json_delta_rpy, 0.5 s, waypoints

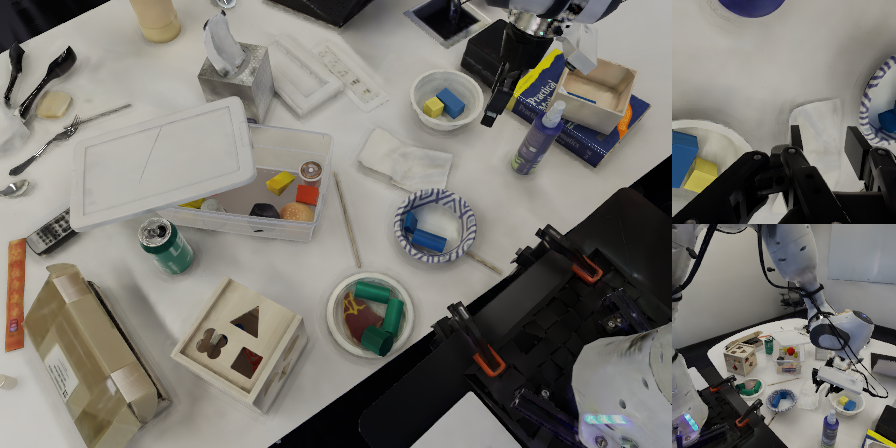R 430 -227 160, -9 26 -96, -45 85 27, 37. Camera 171 345 830, 35 -29 -89, -64 -77 0

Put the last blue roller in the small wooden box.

{"arm": {"position": {"x": -58.2, "y": 177.2, "z": -48.1}, "rotation": {"roll": -4.9, "pitch": 6.4, "yaw": 3.6}}}
